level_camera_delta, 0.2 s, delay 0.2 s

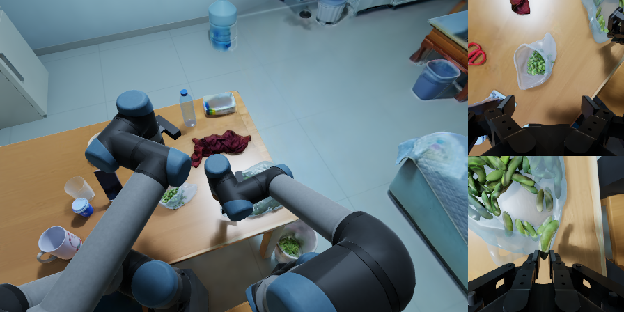R -36 933 390, 5 100 0, 16 -1 -99, 13. L -240 728 431, -2 100 -2, 77 0 -64, 85. Camera 1027, 0 84 55, 100 0 0

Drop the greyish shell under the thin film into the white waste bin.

R502493501501500501500
